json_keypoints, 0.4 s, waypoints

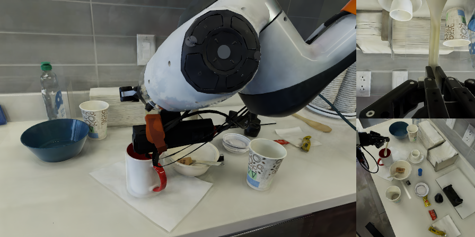R 625 232 223, 83 -32 -46, 36 93 -2, 10. Camera 219 495 407, 67 -60 -44, -64 -76 7
{"arm": {"points": [526.0, 271.2, 278.1, 620.1, 218.4, 223.6, 630.7, 246.1, 223.1]}}

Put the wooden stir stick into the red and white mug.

{"arm": {"points": [519.0, 276.5, 226.6, 614.7, 231.2, 169.1, 621.5, 250.1, 169.1]}}
